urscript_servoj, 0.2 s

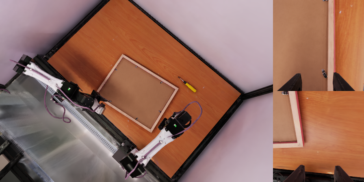R joints -7 84 78 -85 1 -13, 236 -339 175, -1 -1 -100, 9 -100 1, 30. L joints -77 63 44 -32 -15 14, 107 23 147, 38 -53 -75, -92 -18 -34, 32. Camera 110 -227 1357, 14 13 -98, 67 -74 0
servoj([-0.1295, 1.4583, 1.3603, -1.4794, 0.0109, -0.2241]) # right
rq_move(167) # right
servoj([-1.3468, 1.0926, 0.7619, -0.5614, -0.2641, 0.2388]) # left
rq_move(161) # left

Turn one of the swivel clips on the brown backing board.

rq_move(169) # right
servoj([-1.3437, 1.1002, 0.7607, -0.5592, -0.2656, 0.2373]) # left
rq_move(164) # left
